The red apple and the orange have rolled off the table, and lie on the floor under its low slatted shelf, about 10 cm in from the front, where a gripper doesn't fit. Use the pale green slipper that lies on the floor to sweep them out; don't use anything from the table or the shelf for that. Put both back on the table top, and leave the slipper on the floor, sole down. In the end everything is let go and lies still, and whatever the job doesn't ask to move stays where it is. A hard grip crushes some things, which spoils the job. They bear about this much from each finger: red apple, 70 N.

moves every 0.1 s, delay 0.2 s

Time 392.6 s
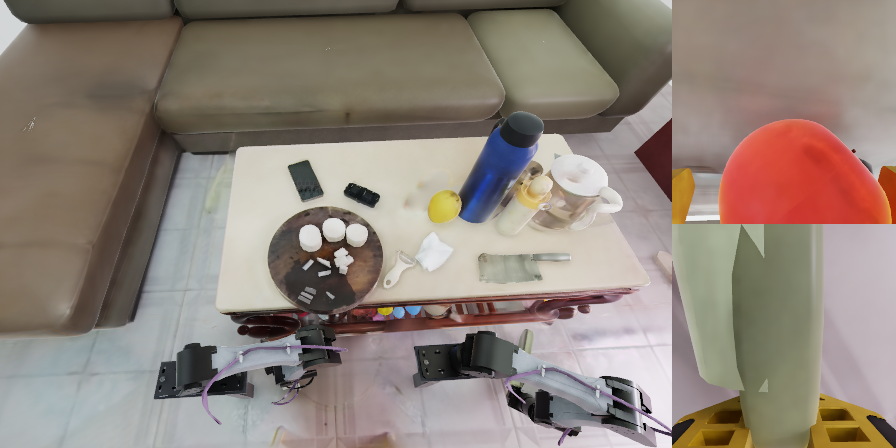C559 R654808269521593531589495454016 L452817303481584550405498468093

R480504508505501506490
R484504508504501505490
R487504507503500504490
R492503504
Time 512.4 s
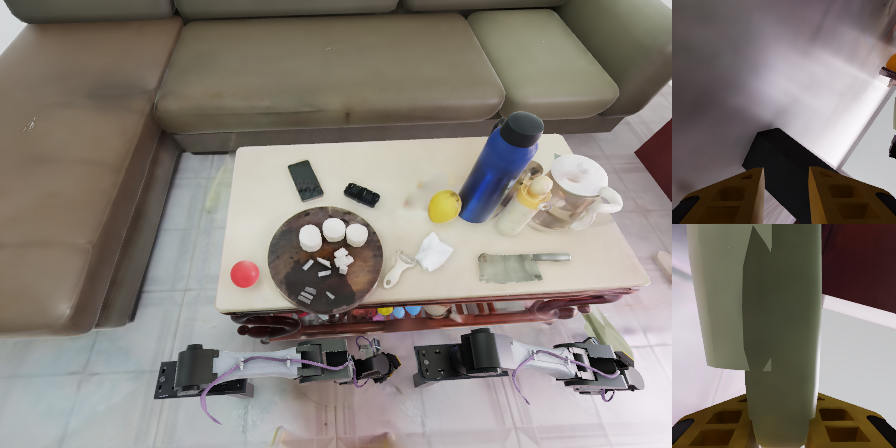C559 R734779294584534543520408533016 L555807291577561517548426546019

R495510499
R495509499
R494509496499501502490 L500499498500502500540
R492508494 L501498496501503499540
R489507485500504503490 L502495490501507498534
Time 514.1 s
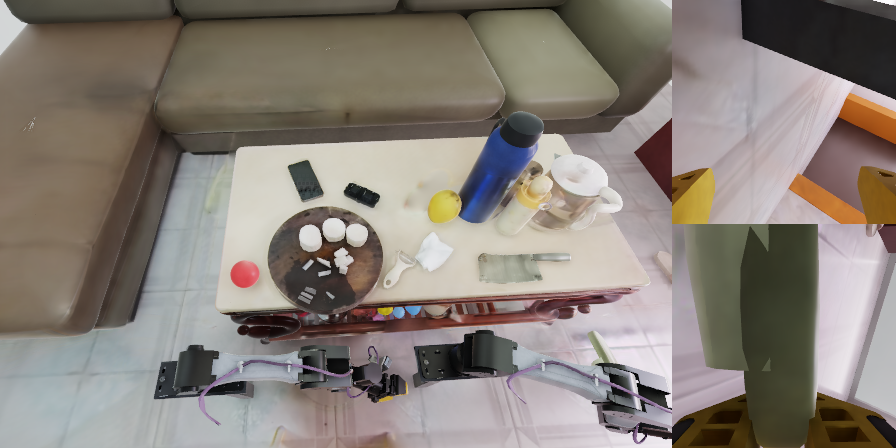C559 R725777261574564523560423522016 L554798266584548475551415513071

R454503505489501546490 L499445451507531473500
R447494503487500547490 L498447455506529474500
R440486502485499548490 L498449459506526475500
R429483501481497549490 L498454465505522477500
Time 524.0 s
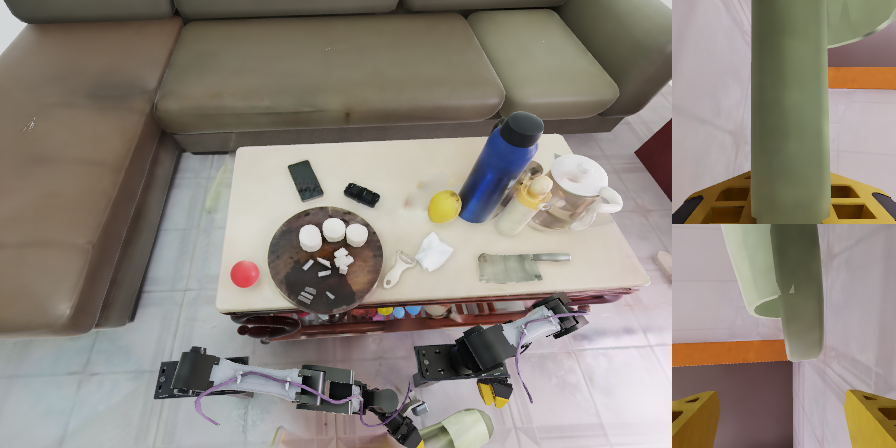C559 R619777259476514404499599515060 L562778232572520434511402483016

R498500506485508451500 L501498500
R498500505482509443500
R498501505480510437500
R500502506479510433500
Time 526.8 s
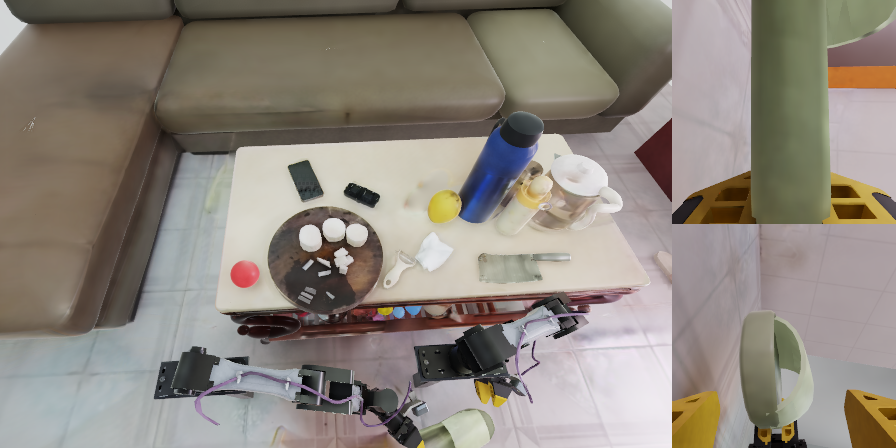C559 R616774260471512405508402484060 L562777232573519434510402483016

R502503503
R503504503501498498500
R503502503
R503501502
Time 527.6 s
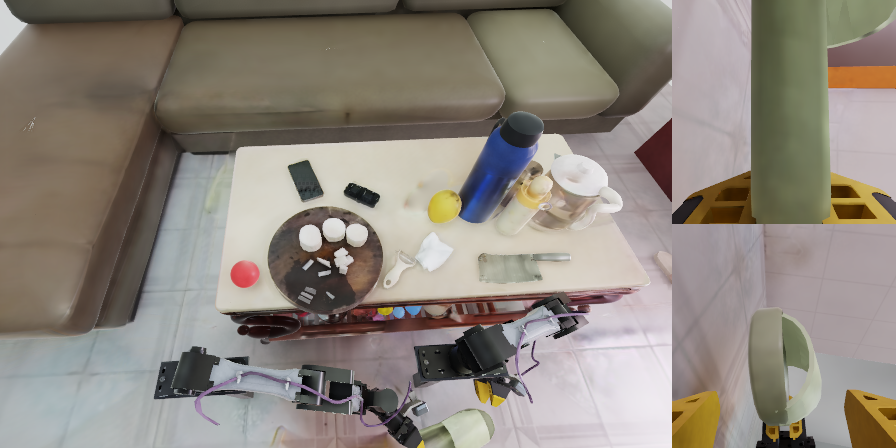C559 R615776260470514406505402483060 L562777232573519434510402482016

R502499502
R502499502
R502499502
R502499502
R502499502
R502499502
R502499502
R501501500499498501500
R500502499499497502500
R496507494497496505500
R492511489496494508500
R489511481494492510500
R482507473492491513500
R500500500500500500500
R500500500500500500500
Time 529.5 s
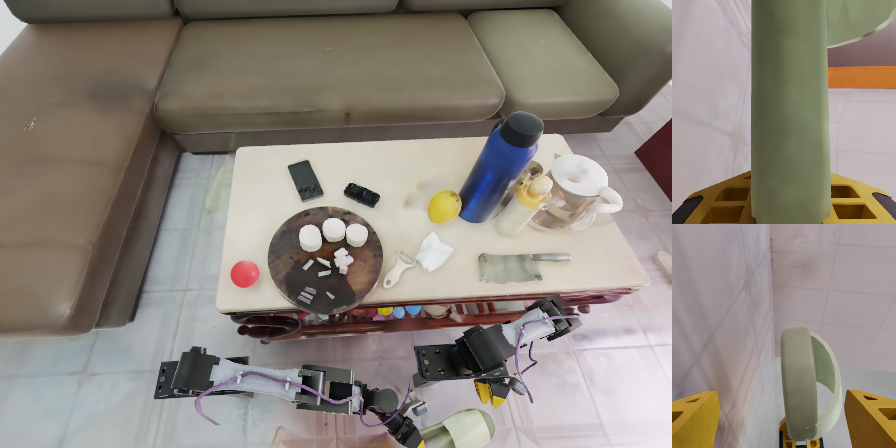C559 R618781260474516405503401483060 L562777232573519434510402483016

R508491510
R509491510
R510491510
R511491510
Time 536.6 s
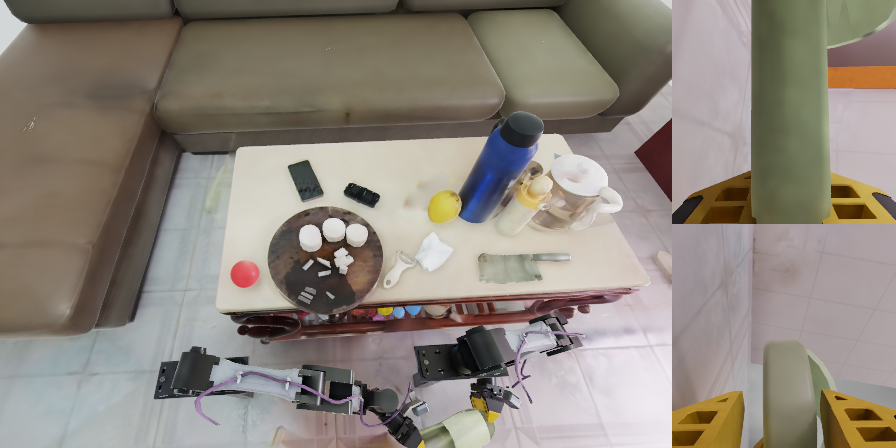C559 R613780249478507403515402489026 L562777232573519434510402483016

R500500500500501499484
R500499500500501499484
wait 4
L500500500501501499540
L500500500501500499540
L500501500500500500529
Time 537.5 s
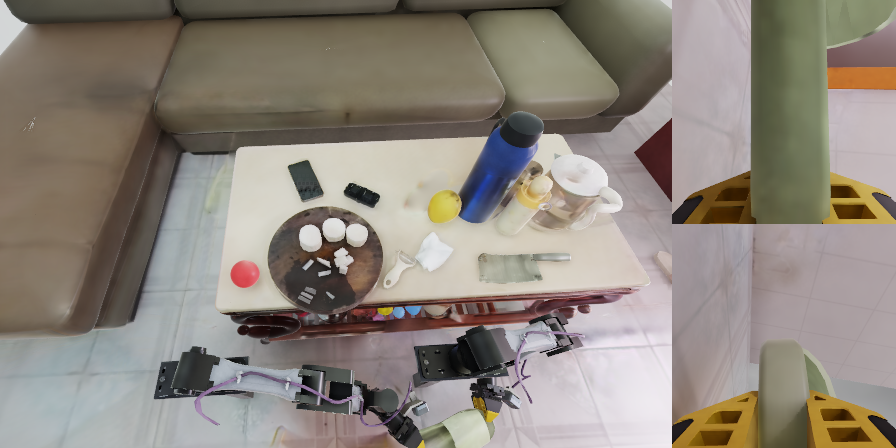C559 R613780249478507403516402489017 L562777232573519434510402483016

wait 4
L498500501
L497500503
L491499507
L485498511
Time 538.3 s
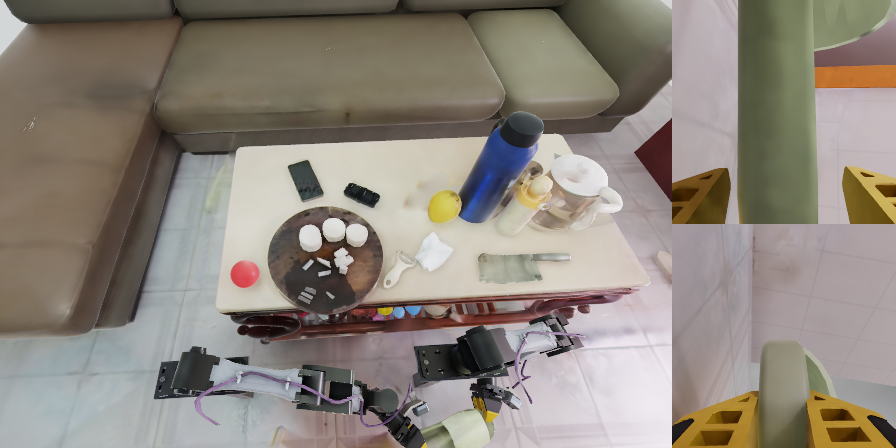C559 R613780249478507403514402489016 L562777232573519434509402482055

L477496518
L473492524
L477495530498497501500
L484499532497494502500
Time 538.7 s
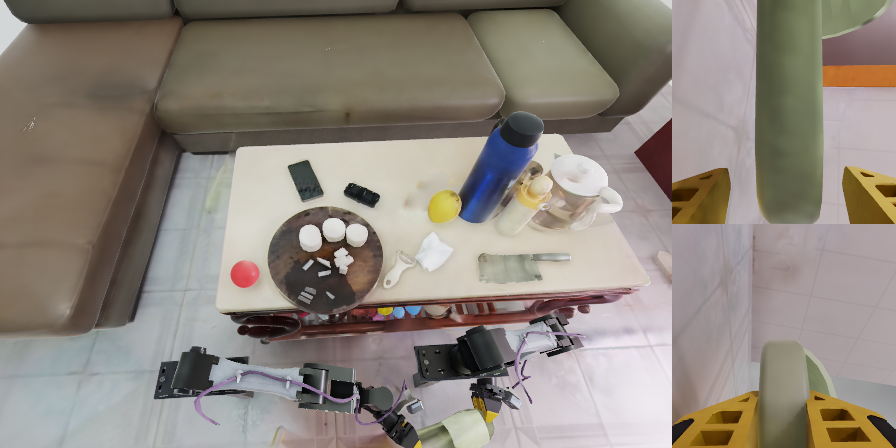C559 R612780249477507403515402489016 L557777234573521435512402482055

R503500501 L493507532496489505500
R505500502501501499490 L499515533495485509500
R513500504503504497490 L502522535494481512500
R520500506505506494490 L502529539493478514500
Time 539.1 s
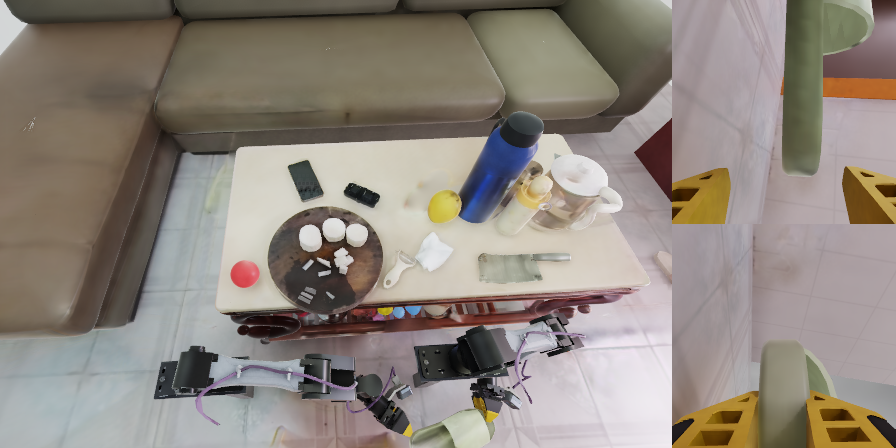C559 R613780249477507403514402489016 L553776243577521440515402484055

R531501509508509490490 L500535542493476516500
R537502510510511488490 L498542543493475518500
R544503511514514485490 L492551543492474521500
R550504512516516483490 L487558543492474523500
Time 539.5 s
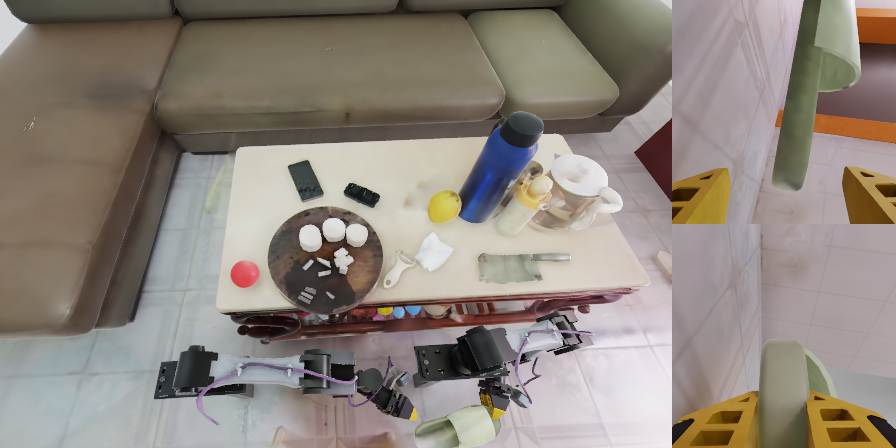C559 R619779252472514405507402484016 L558776253586522454521402493055

R559504514520518479490 L483562544491474524500
R567504515523519476490 L481563544491474524500
R573503515525518474490 L481561545491473524500
R576502515527517473490 L480561544492473523500
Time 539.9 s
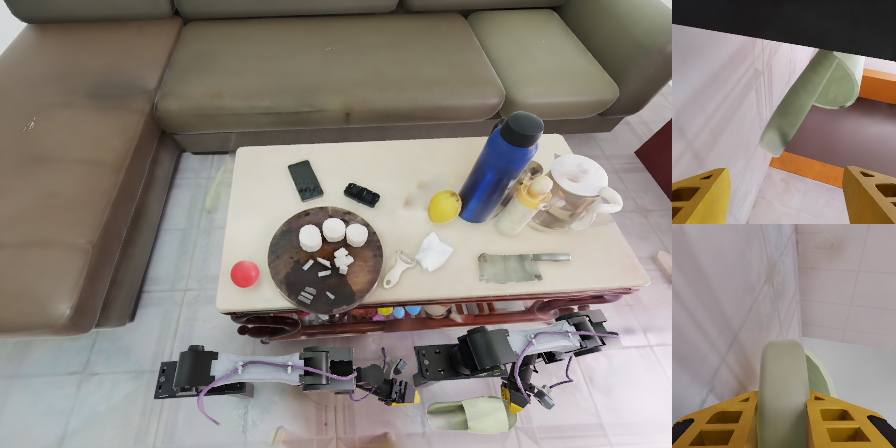C559 R631778255461530413491405471016 L561781262591528469530405504055

R578502514528515472490 L479560543492473523500
R579501513529514472490 L476561543492473523500
R581500512529511470490 L473562543492473524500
R585498511529510467490 L471562543492473523500
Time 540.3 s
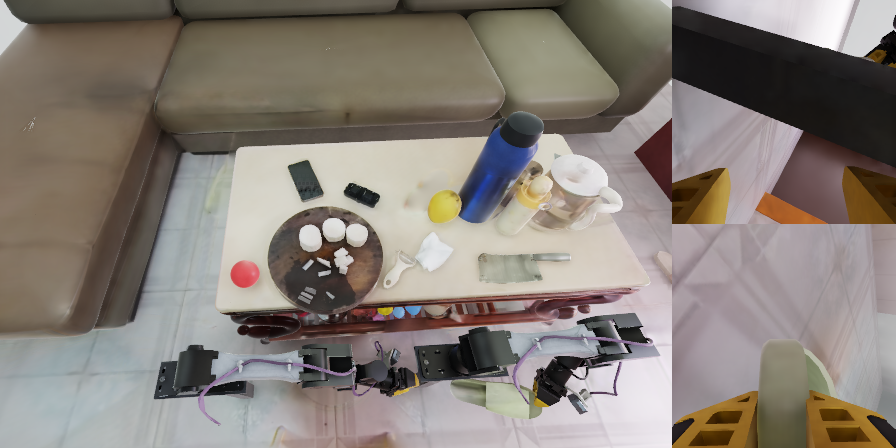C559 R653777261457565438457424451016 L563788274592538491539410521055

R587495509528507465490 L469560539492475522500
R593493508528506462490 L467558534493478521500
R597491507527503459490 L465554526494482519500
R600488505526501456490 L465550520495486517500
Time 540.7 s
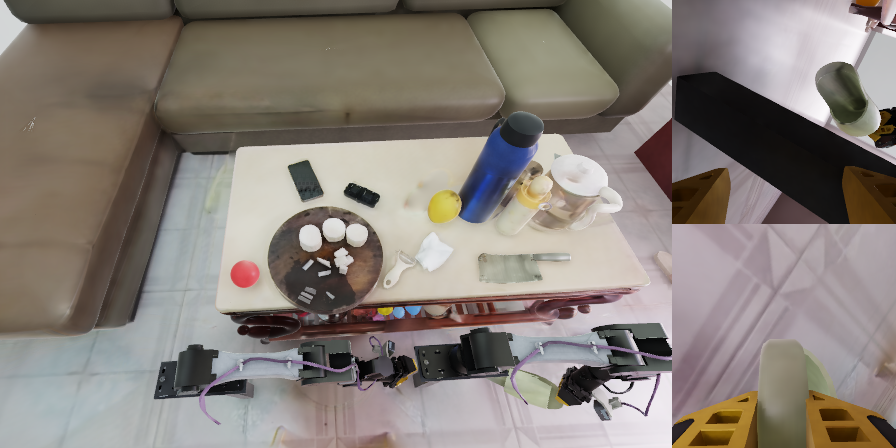C559 R671777265468588466434453441016 L564794285588547507542416535055

R602486503523498453490 L465546514496490515500
R602484502522497450490 L466543510497493513500
R599483501519494449490 L467540508498494512500
R597481499517492447490 L468539507498495511500
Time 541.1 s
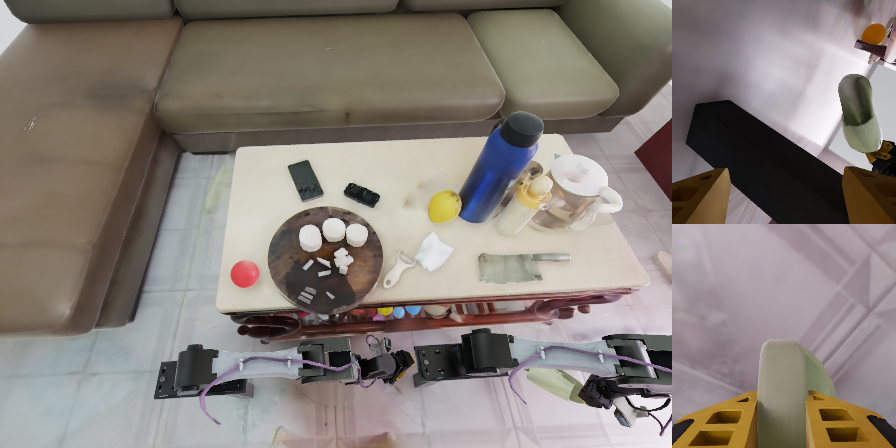C559 R690777267496600493422492437016 L564797289584552514543420542055

R596475498514489445490 L469538507498496511500
R594472497512488443490 L469538506498496511500
R585469499510486443490 L471534505499497510500
R573471501509484444490 L479523503499497507500
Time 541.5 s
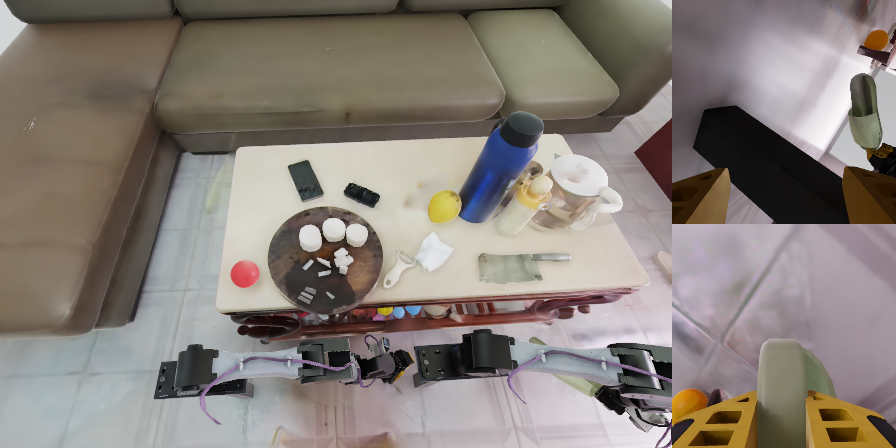C559 R708776268531594513429532437016 L562800290582555515544422544055

R556476506507483449490 L491509501500499503500
R544475510506483452490
R539468512505483455490 L503496500
R538459512504484456490 L503496500
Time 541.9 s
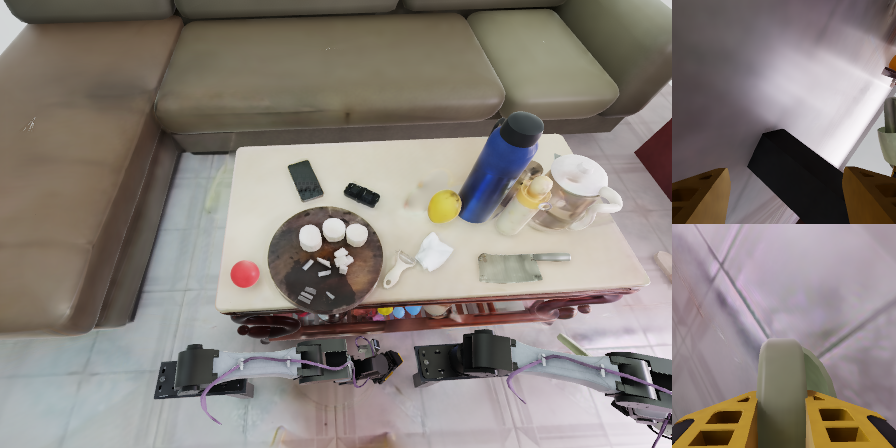C559 R723773269561574528453563438016 L555808291577562517549426546055

R536455509502486459490 L503496500
R534454506501488461490 L503496500
R529458503500491466490 L503496500
R524463501499493470490 L503496500
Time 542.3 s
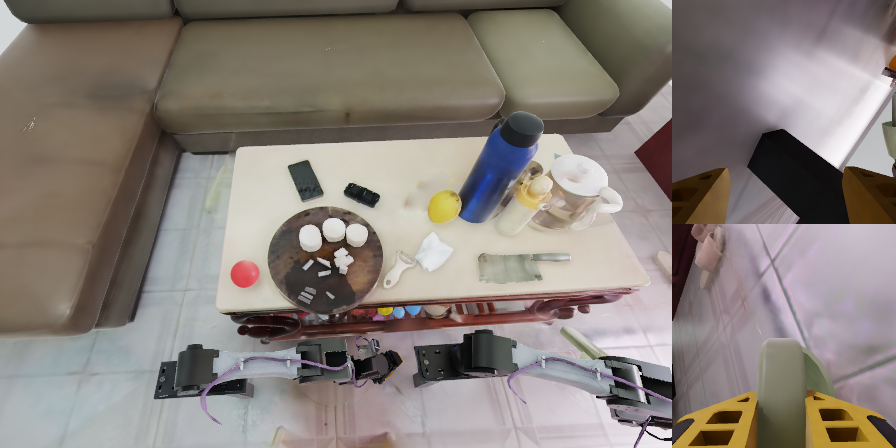C559 R726772274571557542474576440016 L555808291577562517549426546055

R520468499499495475490 L503497500
R518472498498496478490 L503497500
R518474496498497480490 L503497500
R518474496498498480490 L503497500
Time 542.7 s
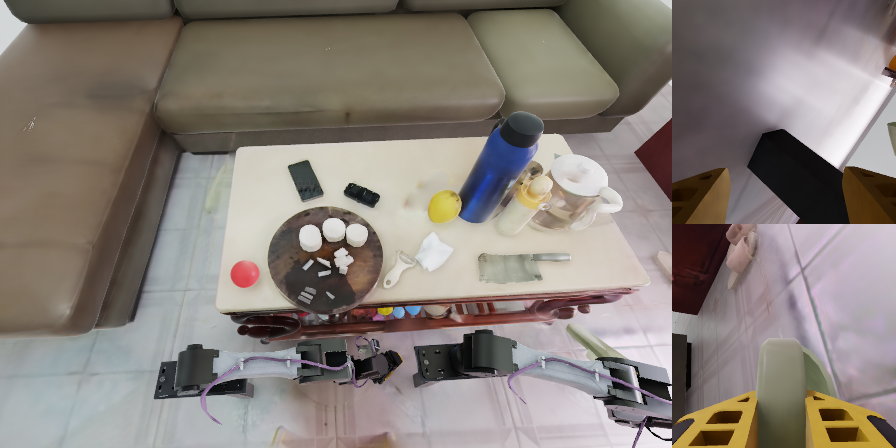C559 R729768275575548546485579441016 L555808291577562517549426546055

R518475495498498480490 L503497500
R515476495498498482490 L502497500
R513478497498499485490 L502497500
R512477497497500486490 L502497500
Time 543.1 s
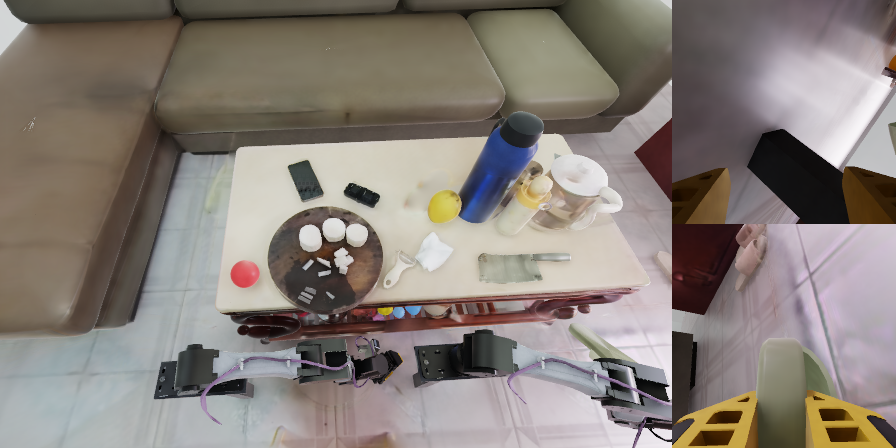C559 R730767275576544548491581441016 L555808291577562517549426546055

R512478498497500487490 L502497500
R510481499497500489490 L502497500
R508486499498500492490 L502497500
R505490500498500494490 L502498500
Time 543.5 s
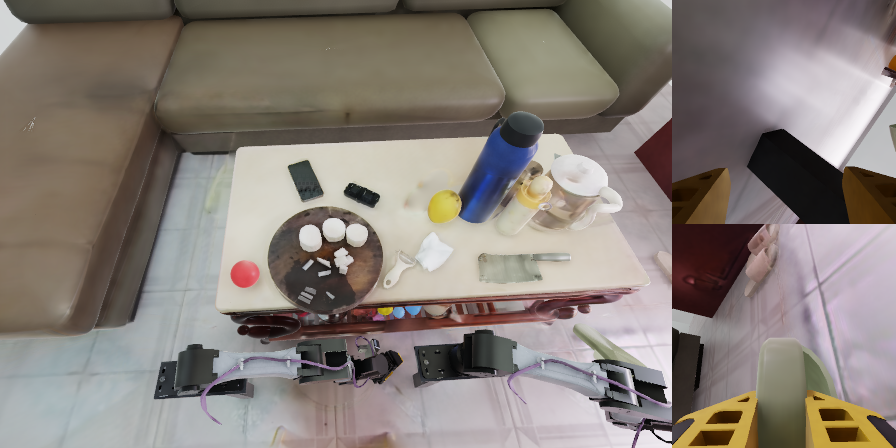C559 R732765275579539548496581441016 L555808291577561517549426546055

R503494500499500496490 L502498500
R501498500 L502497500
L502498500
R499502501 L502498500
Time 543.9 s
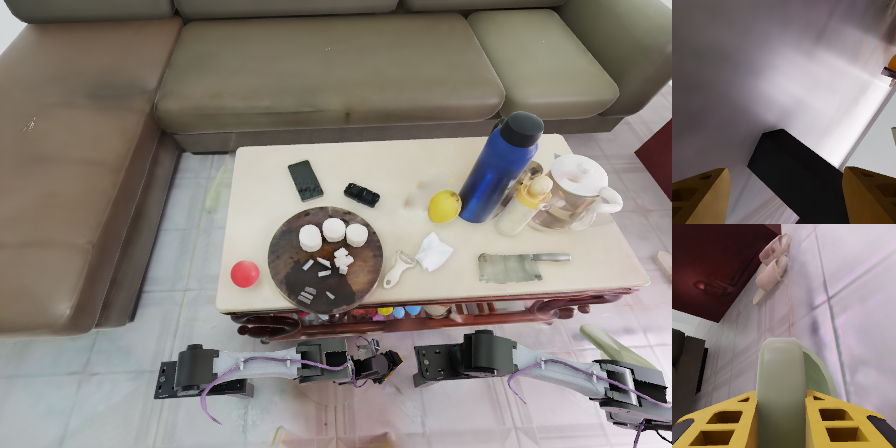C559 R734762274581534548502580440016 L555807291577561517549426546055

R499503501 L503498500
R499502501 L503498500
L503498500
L503498500
L503498500
R502502503500500502490 L502498500
R504503505 L503498500
R509506512502501504490 L503498500
R513511520503501506490 L502498500
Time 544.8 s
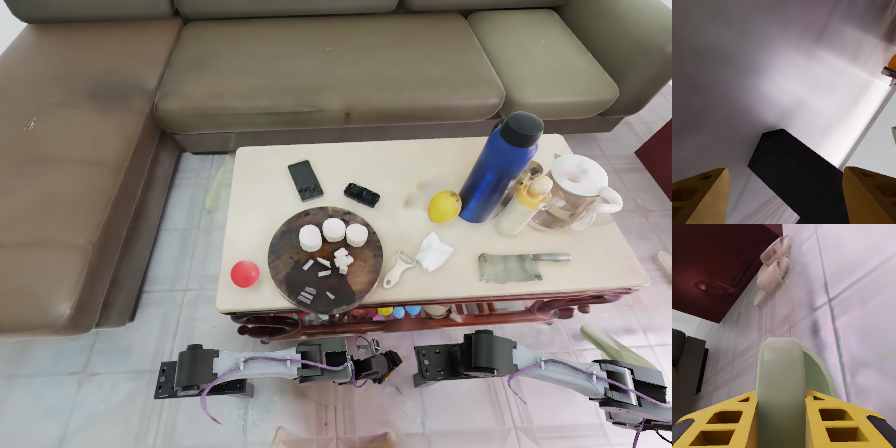C559 R734762274581534548502580440016 L554808291577561517549426546055

R514516531504500509490 L503498500
R513520538504499510490 L502498500
R509521539503498511490 L502498500
R506520536502499510490 L502498500
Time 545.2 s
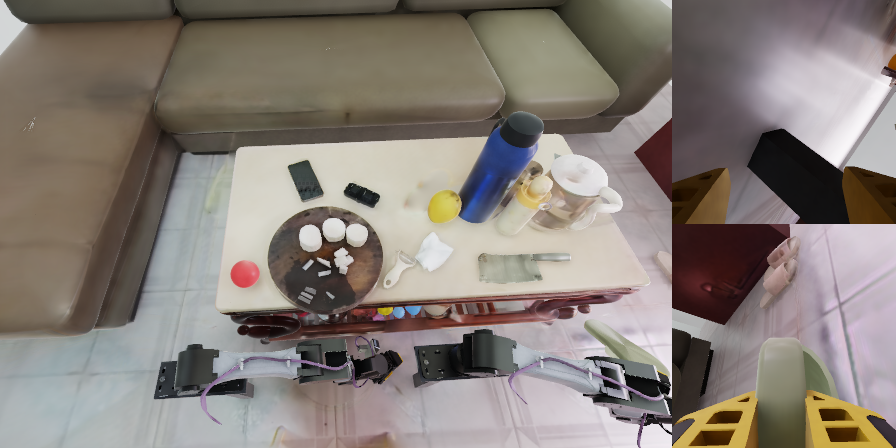C559 R739761280581531550504581442016 L555807291577561517549426546055

R503520532500498510490
R502519529500498509490
R502518525499498507490
R501518523499498507490
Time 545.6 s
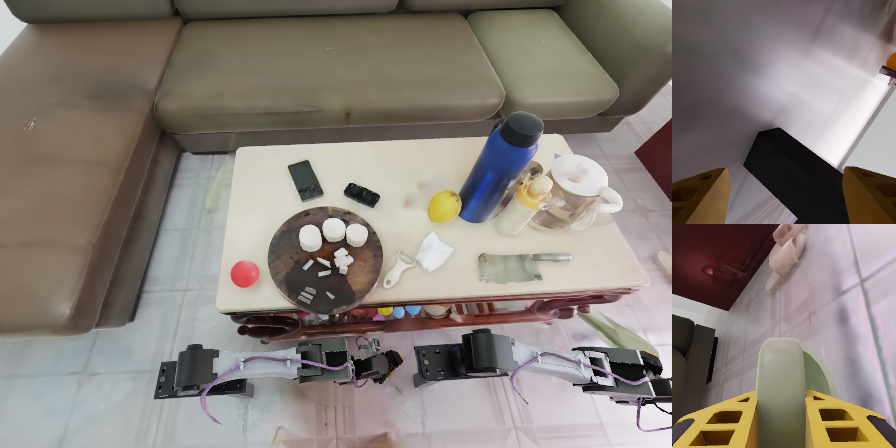C559 R741764293576534555504583444016 L555807291578561517549425546055

R499517522498497506490
R498516522497496505490
R497514524496496504490
R497513526495495503490
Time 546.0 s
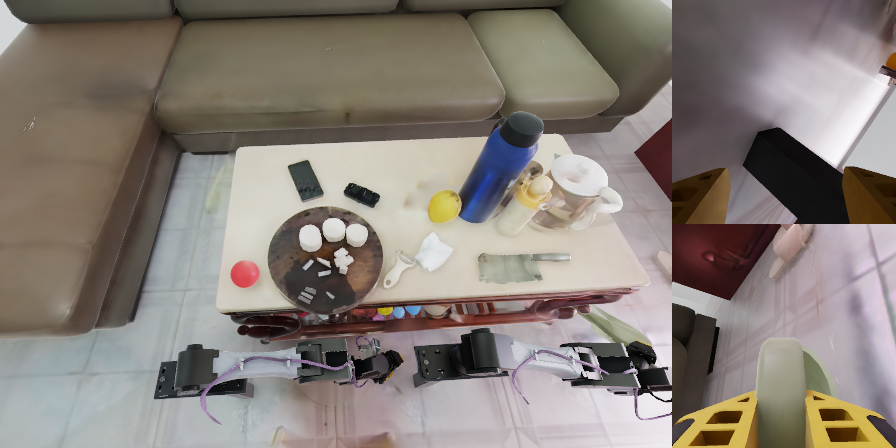C559 R742767300574534558506583444016 L555807291578561517548425546055

R496512526495494502490
R495511525494494501490
R494511519494496501490
R494511515494496501490
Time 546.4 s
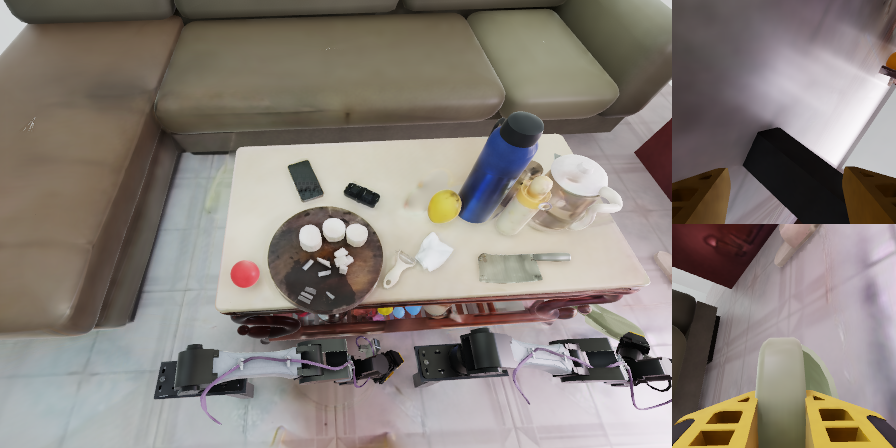C559 R741768307571535561509582443016 L555807291578561517548425546055

R495510509495498501490
R496509504496499502490
R497509502497500502490
R497508502497500502490
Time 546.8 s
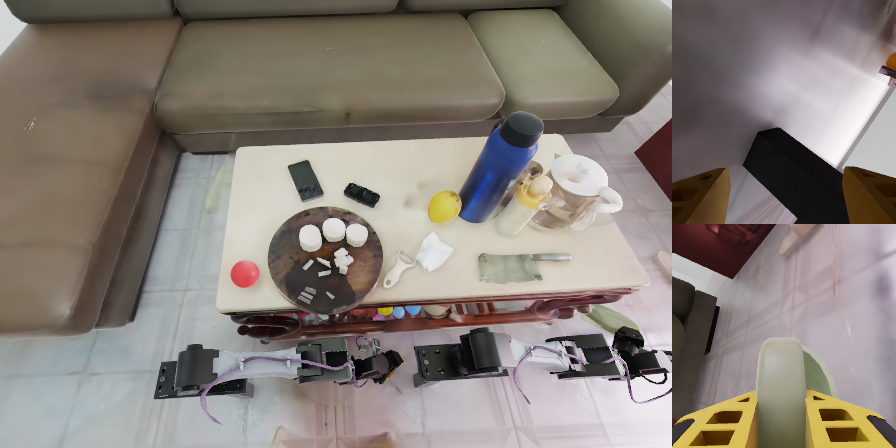C559 R740769312569535563513580441016 L555807291578561517548425546055

R497508502497500502490
R497508502497500502490
R497508502497500503490
R498507502498500503490
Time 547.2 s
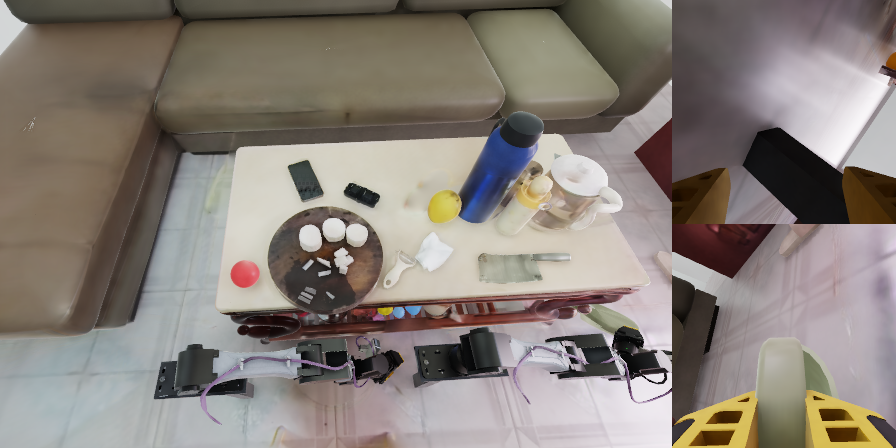C559 R740769312569535563514580441016 L555807291578561517548425546055

R499503501
hold
R502497499
R502496499
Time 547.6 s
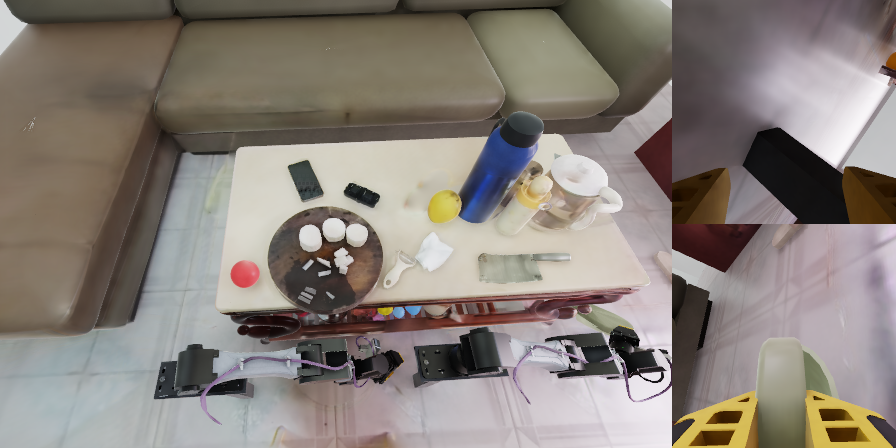C559 R739772313567538563512579439016 L555807291578561517548425546055

R503495499
R503495499
R503495499
R503494499
R503493499
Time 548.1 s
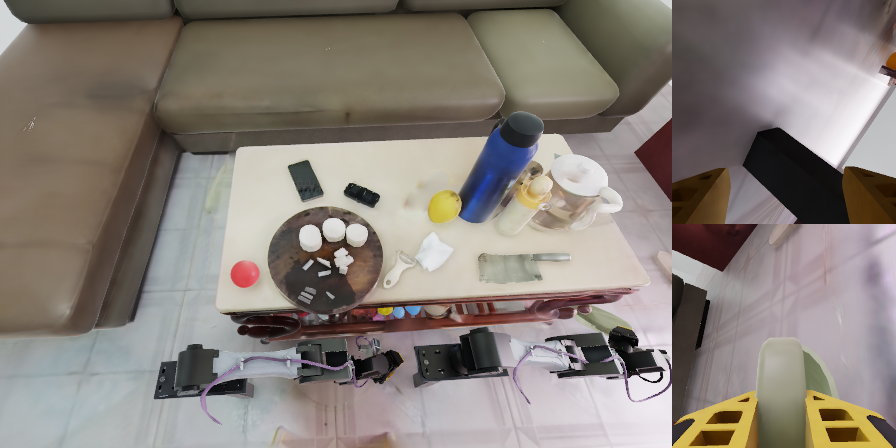C559 R738773313567539563511578439016 L555807291578561517548425546055

R503494500
R503494501
R502494502499499498490
R501494504498498497490
R500494506498498496490
R500492509497496495490
R500490510496495493490
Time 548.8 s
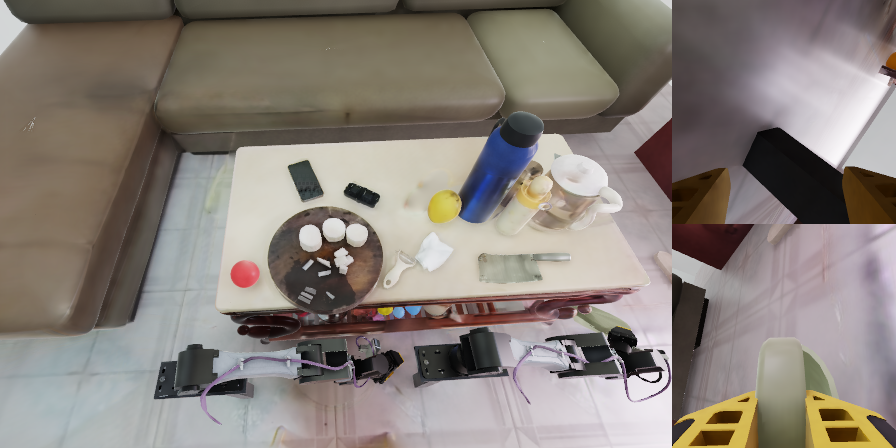C559 R738774313567540563510579439016 L555807291578561517548425546055

R502487510495495492490
R503485509494495491490
R504484507494494490490
R505484505495494490490
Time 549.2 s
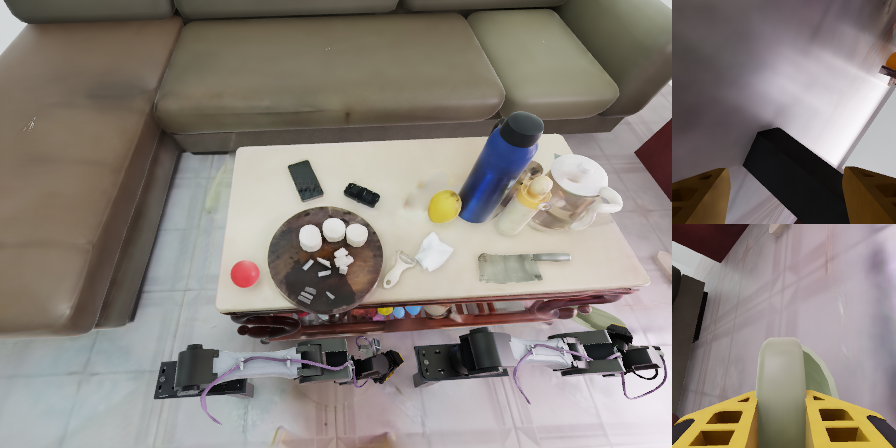C559 R736775315565541564512578438016 L555807291578561517548425546055

R505484504496494490490
R505484503496494490490
R506483503495494489490
R507482503495495489490
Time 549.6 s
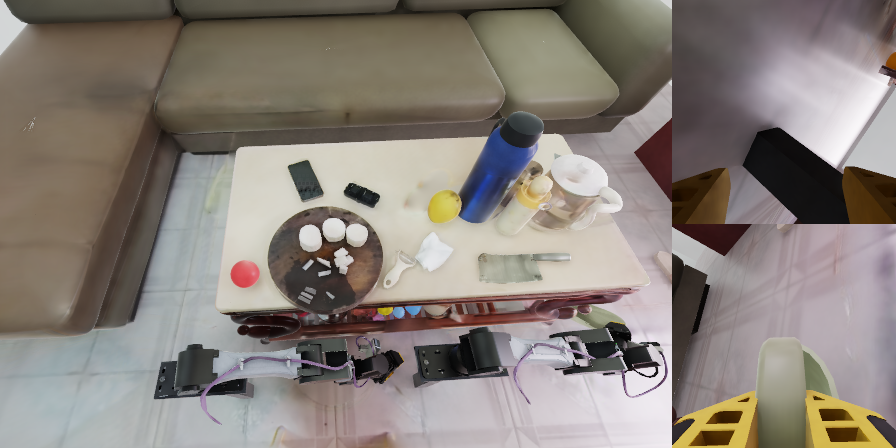C559 R736774317564540566518575437016 L555807291578561517548425546055

R507482503494496490490
R508481502493496490490
R508481502492497490490
R508481501491497490490
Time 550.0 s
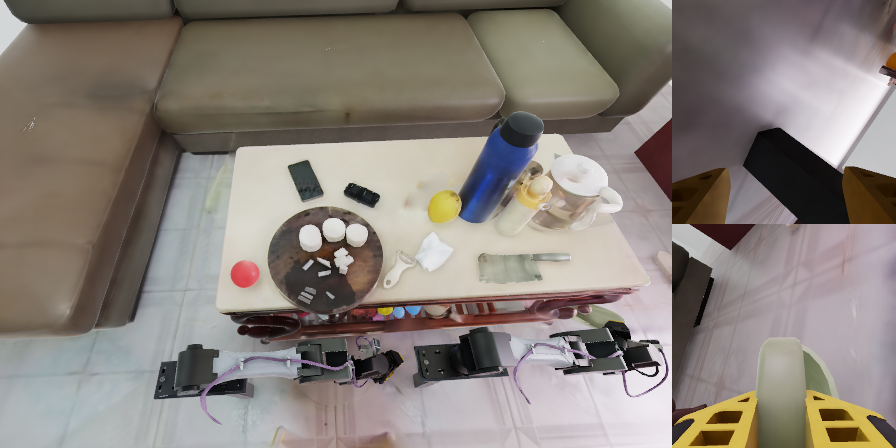C559 R735773318563539568523573436016 L555807291578561517549425546055

R508482499491498491490
R509483498492499491490
R509485496493500492490
R509487495495501493490
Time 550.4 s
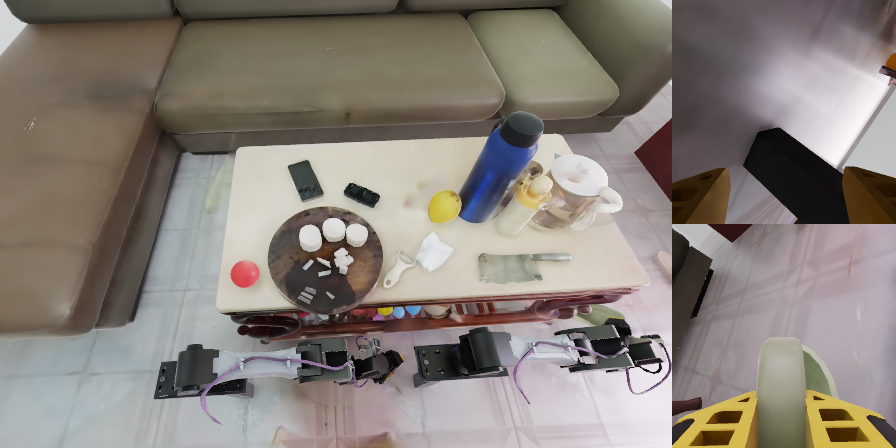C559 R735770320561540568528570434016 L555807291578561517549425546055

R509488495495501493490
R509488495496501493490
R509488494496501493490
R508489495496501494490
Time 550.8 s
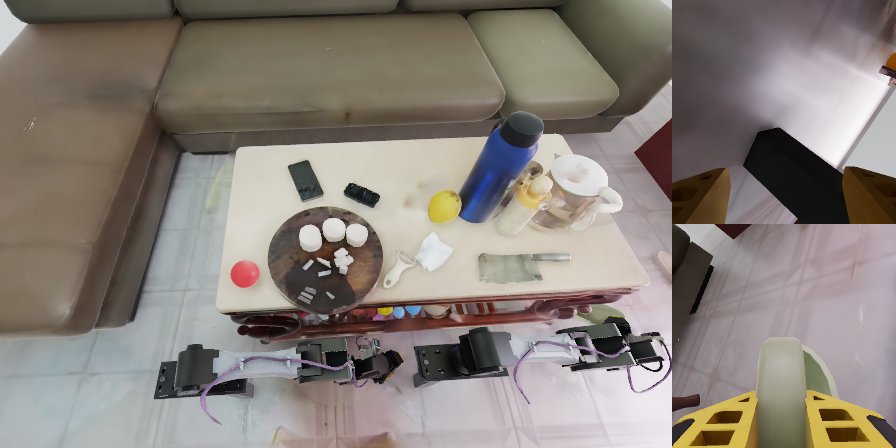C559 R735770321561540569530568434016 L555807291578561517549425546055

R508490495497501495490
R507492495498502496490
R505495496499502497490
R503497497
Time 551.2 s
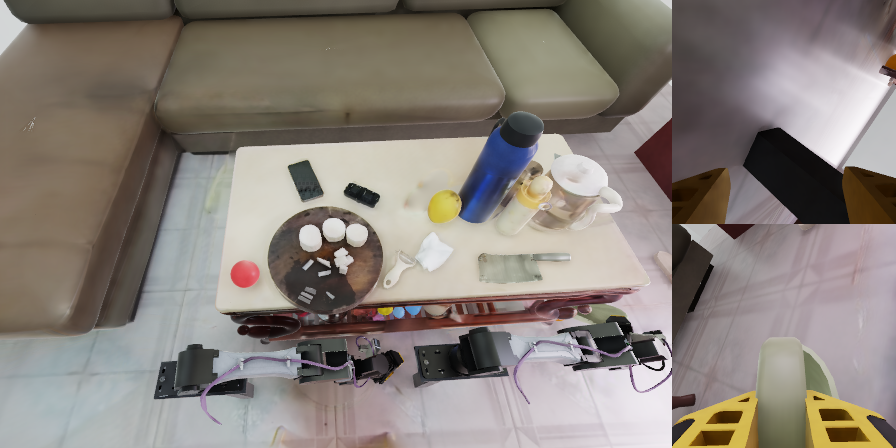C559 R736768321561540568533565432016 L555807291578561517549425546055

R502498498
hold
hold
hold
